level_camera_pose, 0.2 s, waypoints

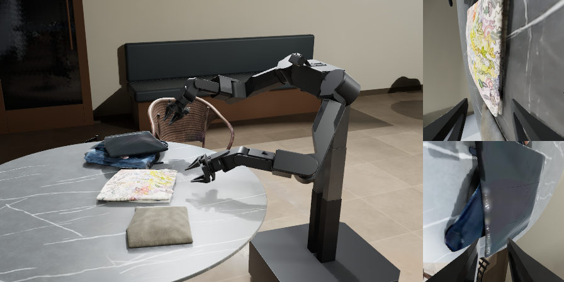R -216 674 2133, -60 75 -29, -67 -66 -33, 33. L -87 769 1706, -91 41 5, 41 91 -2, 54. Base. Camera 837, 0 34 94, 100 0 0
R446668783440575471433434467033 L478692677409541505541591498054 B500500500

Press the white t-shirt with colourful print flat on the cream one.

done
